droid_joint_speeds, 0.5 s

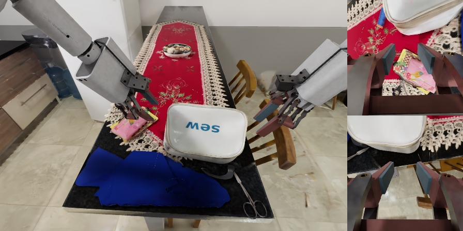R joints 36 46 -5 -109 125 80 -10, 387 -208 66, 8 35 -93, 98 -22 1, 41. L joints -33 69 -13 -117 -105 77 5, 432 59 71, 32 -38 -87, -88 22 -42, 40. Torso joints 472. Base. Head 0 43. Camera 112 1 345, 74 0 -68, 0 -100 0

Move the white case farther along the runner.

[-0.05, 0.07, -0.05, -0.06, -0.08, -0.15, 0.10, 0.49, 0.05, 0.08, 0.06, -0.04, 0.11, -0.07, -0.06, 0.50, 0.000, 0.000, 0.000, 0.000, 0.00, 0.00]
